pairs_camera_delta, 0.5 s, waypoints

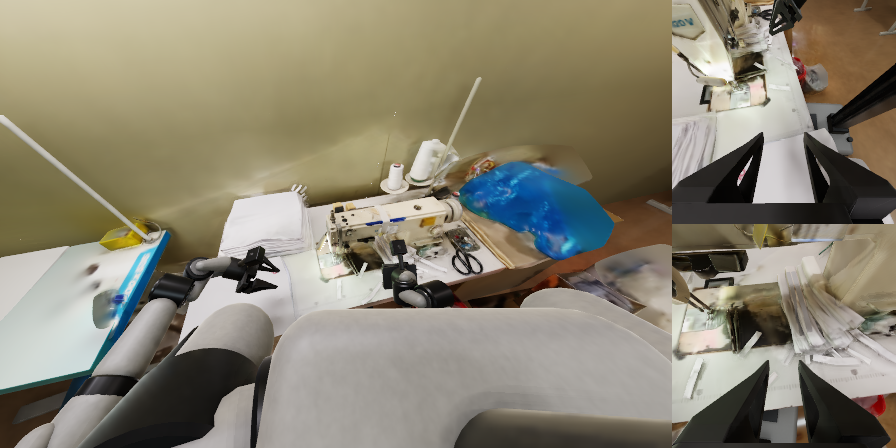R 182 152 641, -7 -4 100, 99 -9 7, 35. L -184 163 564, 79 37 49, 6 74 -67, 49. Base. Camera 669, -2 -68 -74

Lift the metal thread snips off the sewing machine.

R: position x=-89 y=+13 z=+63 rotation rx=+9.3 ry=-13.0 rz=-10.2 grip=+1 | L: position x=+0 y=+0 z=+0 grip=+1 | base forward=+0 left=+0 turn_left=+0.0
